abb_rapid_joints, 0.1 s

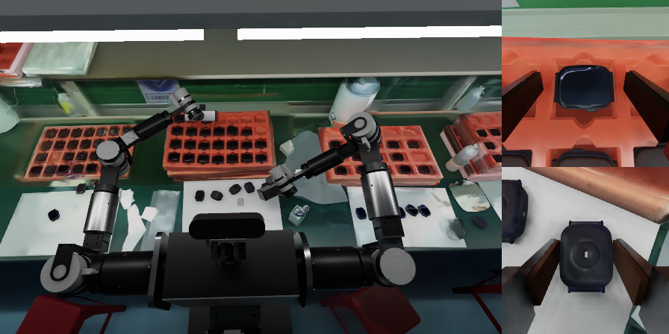R joints 9 92 -33 -104 53 56 101, 437 -141 22, 48 22 -85, 42 -91 0, 40. L joints -5 91 8 -49 112 -64 123, 760 150 150, 60 -1 -80, -1 -100 0, 62. Camera -146 -42 1271, 49 -2 -87, -3 -100 1
T_ROB_R: MoveAbsJ [8.8,92.4,-33.1,-104.2,52.5,55.5,101.0], vmax, fine, tool0;
T_ROB_R: g_MoveTo 40.4;
T_ROB_L: MoveAbsJ [-4.6,90.7,7.8,-49.3,111.6,-63.8,123.4], vmax, fine, tool0;
T_ROB_L: g_MoveTo 61.8;

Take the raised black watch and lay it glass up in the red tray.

T_ROB_R: MoveAbsJ [9.5,92.2,-32.7,-104.6,53.2,55.5,100.7], vmax, fine, tool0;
T_ROB_R: g_MoveTo 30.0;
T_ROB_L: MoveAbsJ [-5.1,90.6,7.5,-49.9,111.4,-64.4,123.1], vmax, fine, tool0;
T_ROB_L: g_MoveTo 61.1;
